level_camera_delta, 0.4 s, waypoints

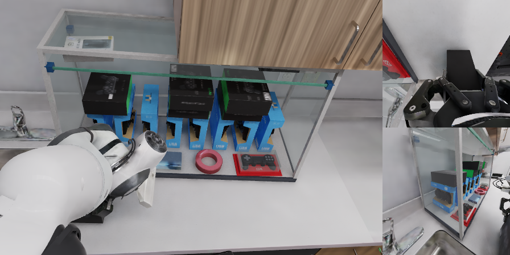R -205 841 476, -50 86 -1, 2 -1 -100, 60. Camera 923, 7 71 70, 100 -10 0

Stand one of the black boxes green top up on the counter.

R501509501501499499514
